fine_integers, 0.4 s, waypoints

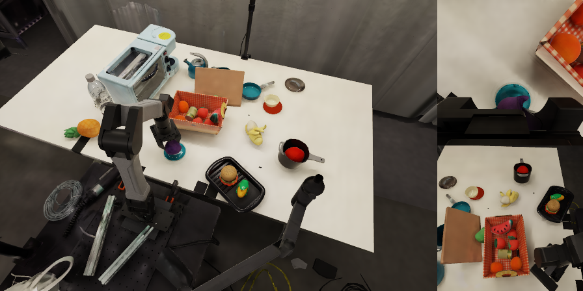R 297 47 49, 8 10 -99, 74 -67 0, 51. Camera -144 -339 918, 51 19 -84, 34 -94 0
29744,4663,4902,-28196,-12476,-1784,5137

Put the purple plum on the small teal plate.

29366,4630,3895,-28212,-12449,-1431,7398
